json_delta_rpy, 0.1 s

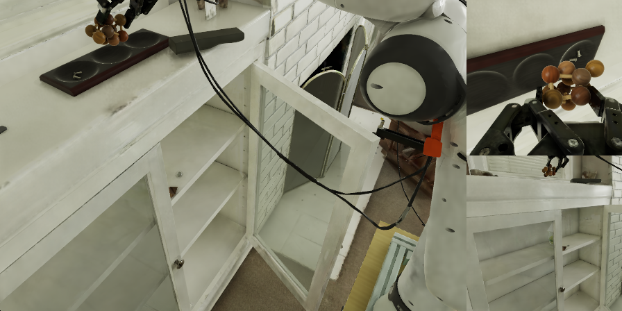R 751 33 813, 49 37 -79, 0 91 42, 57. Camera 144 496 1088, 41 -62 -67, -83 -55 0

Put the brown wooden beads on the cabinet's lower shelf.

{"arm": {"rotation": {"roll": -0.1, "pitch": 0.1, "yaw": 0.0}, "grip": 0.21}}
